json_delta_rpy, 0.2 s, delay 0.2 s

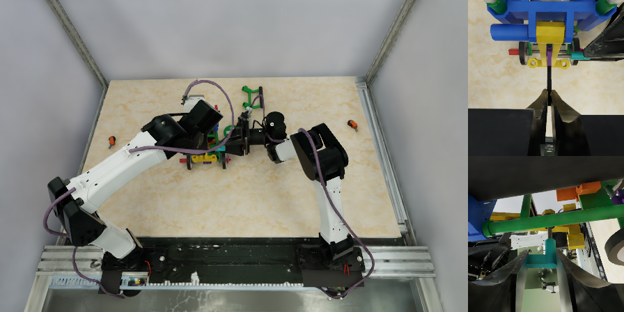R 340 26 137, -3 100 0, -18 0 -98, 32. L 286 90 225, 64 1 -77, 2 -100 0, 5. Camera -158 -46 946, 49 4 -87, 1 -100 -4

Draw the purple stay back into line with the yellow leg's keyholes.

{"right": {"position": {"x": -0.3, "y": 5.3, "z": -1.2}, "rotation": {"roll": 0.0, "pitch": 0.2, "yaw": -0.3}, "grip": 0.22}, "left": {"position": {"x": -0.1, "y": 0.1, "z": 0.5}, "grip": 0.00}}
